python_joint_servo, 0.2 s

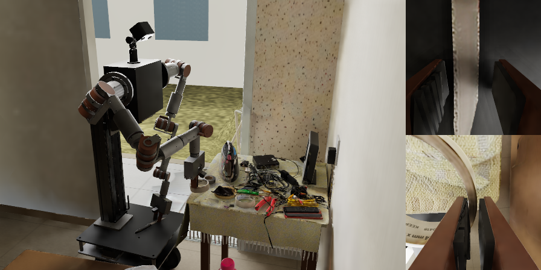R joints -40 55 36 -101 60 103 65, 391 -275 81, -1 -1 -100, -2 -100 1, 7. L joints -80 -113 139 -12 26 11 30, -7 94 -416, -15 -31 -94, -91 42 0, 32. Camera 933 -1683 876, -32 88 -34, 94 34 0
right.servo_j([-0.706, 0.967, 0.634, -1.765, 1.050, 1.806, 1.138])
right.gripper.move(0.007)
left.servo_j([-1.397, -1.966, 2.433, -0.212, 0.456, 0.194, 0.528])
left.gripper.move(0.032)

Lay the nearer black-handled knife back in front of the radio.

right.gripper.move(0.000)
left.servo_j([-1.397, -1.966, 2.435, -0.213, 0.450, 0.192, 0.526])
left.gripper.move(0.030)
